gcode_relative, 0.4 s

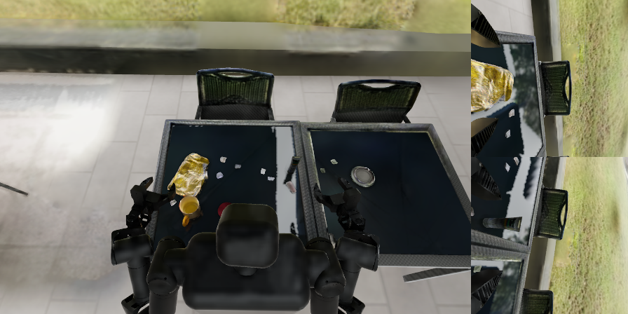R 367 -338 255, 93 24 -26, 26 -97 4, 94. L 370 333 229, 92 -26 -30, -27 -96 2, 94. Camera -115 26 1223, 52 1 -86, 1 -100 0

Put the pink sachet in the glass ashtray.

T1 G91 G1 X35.6 Y5.9 Z-23.2 A-3.3 B10.2 C2.0 S82.8
